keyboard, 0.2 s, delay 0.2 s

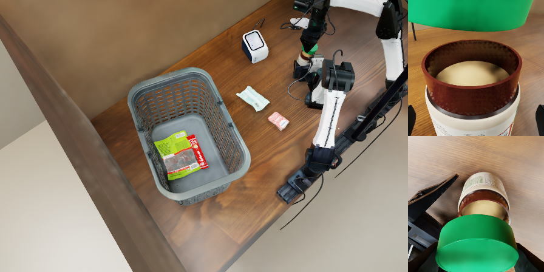R 457 1058 982, 7 99 -10, 59 4 81, 65. L 463 1154 970, -8 13 99, 100 1 8, 98. Camera 1190, 0 89 46, 100 0 0

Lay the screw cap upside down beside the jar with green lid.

R> d3 r9 s3 k6 q7 j11 x11 L> d1 r22 s32 e1 l4
